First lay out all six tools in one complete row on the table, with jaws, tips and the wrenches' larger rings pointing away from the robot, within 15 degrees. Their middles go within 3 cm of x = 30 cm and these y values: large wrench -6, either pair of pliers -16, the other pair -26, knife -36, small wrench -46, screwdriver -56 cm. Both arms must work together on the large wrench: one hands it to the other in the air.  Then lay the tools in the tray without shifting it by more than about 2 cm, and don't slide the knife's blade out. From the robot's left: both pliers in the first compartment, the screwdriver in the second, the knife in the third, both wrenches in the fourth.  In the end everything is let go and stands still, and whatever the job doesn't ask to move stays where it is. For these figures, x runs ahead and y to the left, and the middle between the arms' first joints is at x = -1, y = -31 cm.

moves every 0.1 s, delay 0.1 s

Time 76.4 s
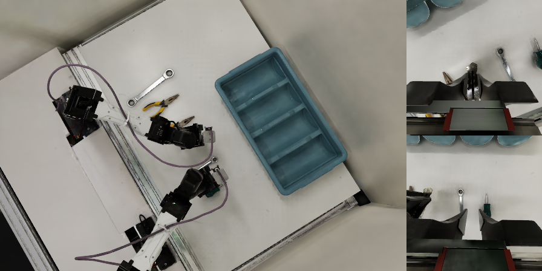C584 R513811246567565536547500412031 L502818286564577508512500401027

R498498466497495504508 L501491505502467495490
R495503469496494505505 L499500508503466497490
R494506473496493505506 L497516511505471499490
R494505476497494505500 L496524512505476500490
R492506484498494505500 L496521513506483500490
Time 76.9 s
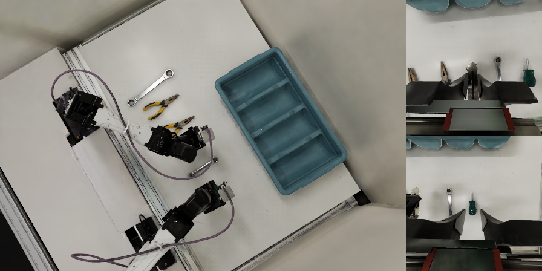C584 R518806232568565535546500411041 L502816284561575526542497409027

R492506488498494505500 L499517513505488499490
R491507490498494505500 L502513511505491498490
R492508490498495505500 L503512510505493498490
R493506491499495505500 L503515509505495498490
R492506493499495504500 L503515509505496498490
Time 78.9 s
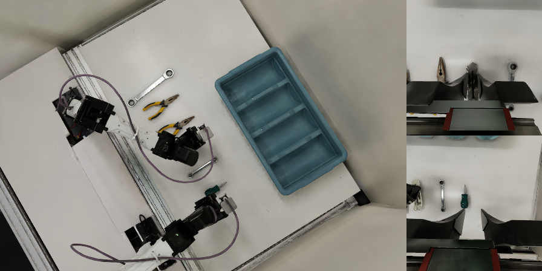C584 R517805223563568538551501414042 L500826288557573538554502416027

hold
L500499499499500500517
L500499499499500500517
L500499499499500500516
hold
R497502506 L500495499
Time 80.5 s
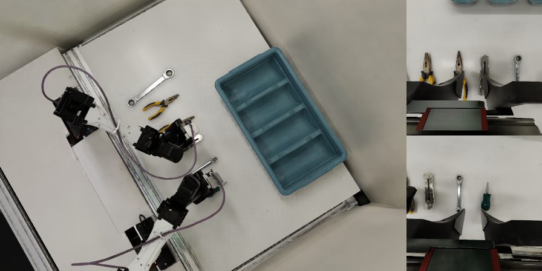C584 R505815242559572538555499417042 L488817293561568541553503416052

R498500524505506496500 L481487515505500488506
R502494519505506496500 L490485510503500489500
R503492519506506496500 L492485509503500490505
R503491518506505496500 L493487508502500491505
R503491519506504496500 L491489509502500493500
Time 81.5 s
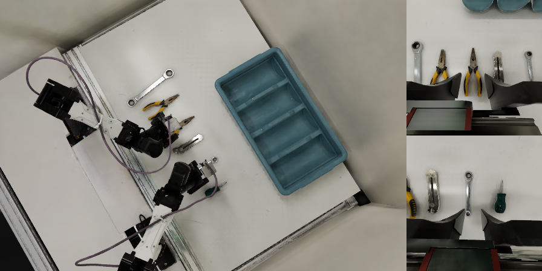C584 R500822249560572535553497415042 L477816299569557545553503415064

R504487518506503496500 L494491506501500495500
R504487517505503496500 L494492506501500496500
R505486515505503496500 L495492505501500497500
R506485513506503496500 L498492503501500497500
R507484512506503496500 L498493503
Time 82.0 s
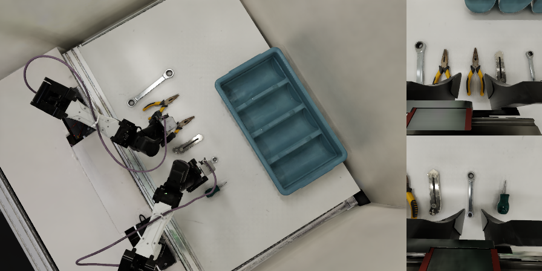C584 R500823251560572535553497415042 L476815300570555546553502415064

R507484512506503496500 L498494503
R506485511505503496500 L498494503
R506486510505503496500 L498494503
R504490508503502497500 L499496502
R502495503 L500498501
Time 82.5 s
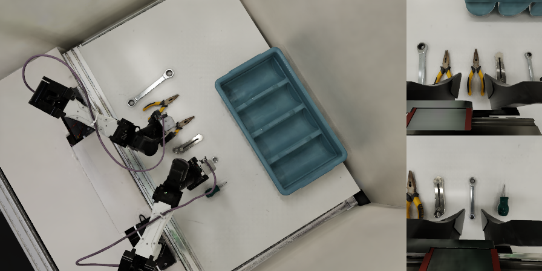C584 R501820254562569537551499414042 L475813301571553546553502415064

hold
hold
hold
R499501499
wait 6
L506505502
L513509504
L521514506
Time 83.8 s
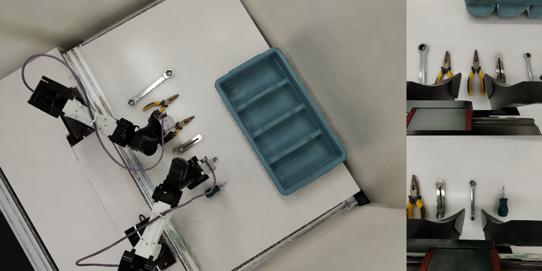C584 R502819254564568537550499414042 L476813301572553546553501415064

L527518508
R504506504 L529518506
R508512507 L531513501497503498500
R512518510 L527512497496504497500
R515521512 L522513495496504497500
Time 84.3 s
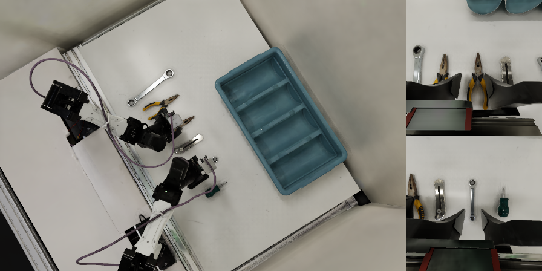C584 R502821254563569535550498414042 L481821305569553549555505416064

R514520512503500500500 L517513494497503497500
R511519510504499500500 L512513493497503498500
R506518507504499500500 L509512494497502498500
R503518503503499500500 L506511495497502499500
R500520498 L505510496497502500500
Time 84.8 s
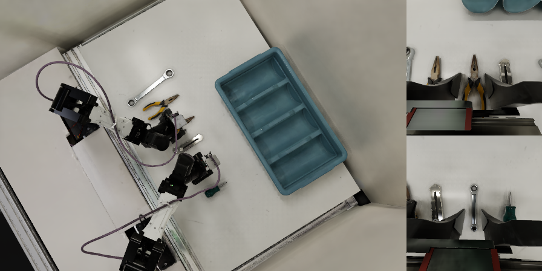C584 R506827258564568536550499413042 L485825305571552547553503416064

R498521495 L503509497498502501500
R498518494 L502508497
R499514494 L501508497
R499511494 L501508498
R499510493 L501508498
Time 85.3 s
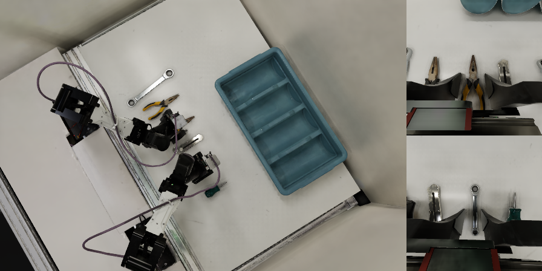C584 R506830259564567537550500413042 L485825304572551547553502415064

R498511492 L501507498
R498511492 L501505499
R498510493499499501460 L500503500499501501460
R499506496499499501460 L499503500500500501460
R500503497499500500471 L498503501500500501460
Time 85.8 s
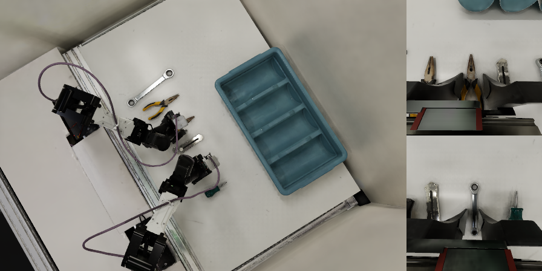C584 R506832258564567538551500414020 L486826304573552545552501415046

R499503497498500501491 L498503500500500501464
R499503497498500501491 L498503500500500501464
R499503497498500501491 L498503500500500501464
R499503497 L498503500
R499503497 L498502500
R499497497 L498496501
R500491498 L499490501
R501479498 L500478502
R502467499 L500466502
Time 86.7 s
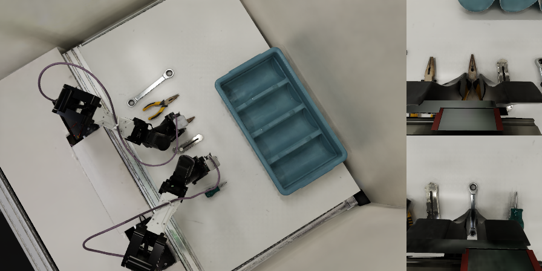C584 R506832258563568538551500414011 L486826304573552545552501415037

R502462500 L501460502
R503459506503500499491 L504455502
R505463511505500497491 L510456500499499494490
R505470512506500497491 L512460500499499492490
R505475512506500497491 L513464499499499491490
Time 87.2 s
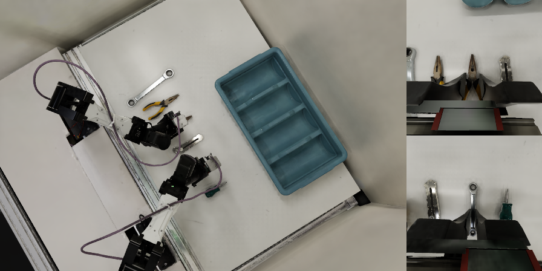C584 R505827255561572533551496414011 L484824305568558545551506414037

R505476513507500497491 L513466499499499491490
R506475515508500496491 L514466499498499490490
R507474516508500496491 L515465498498499490490
R507475515508500496491 L514467498498499490490
R505482511506500497491 L512474499499499492490
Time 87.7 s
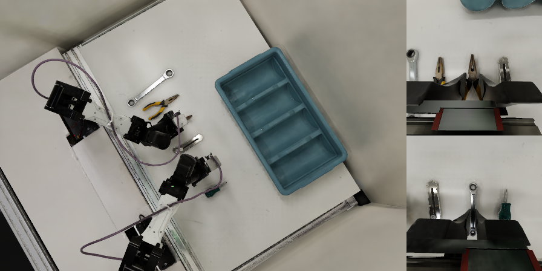C584 R506824256561571534551497414011 L485820304570557544551505414037

R502492505503500498491 L505487501500498496490
L501499503
R501502500 L499503503
R501502499 L499503503
R501502499 L499503502
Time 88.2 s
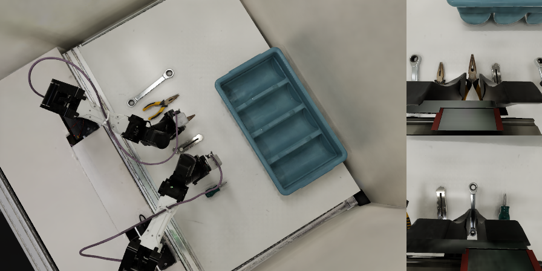C584 R507820258563568537551500414011 L487814304572553544551501414037

R500502500 L499504501
R500503499 L500504500
R500503498 L500504500
R501503498 L500504499
R500504497 L500504499
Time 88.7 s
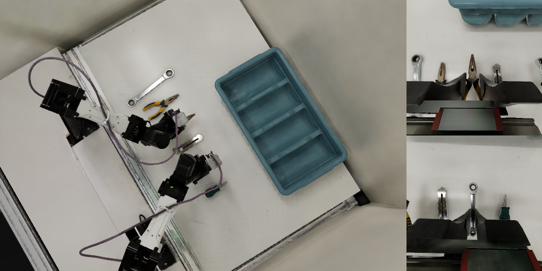C584 R507820259563568538551501414011 L487814304572553545552502415037

R500504497 L500504499
R500504497 L499504500
R500504497 L499502500
R499504498
R499504498
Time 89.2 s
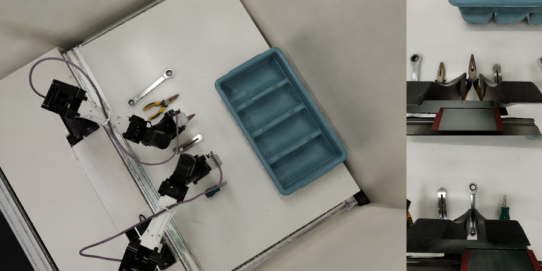C584 R507820259563568538551500414011 L487815304572553545552502415037

R505499498 L504496503
R512493498 L510491506500501500490
R528481500 L525478513501501498490
R542470503 L537467519501502498490
R554457509502499501491 L547460523502503498490
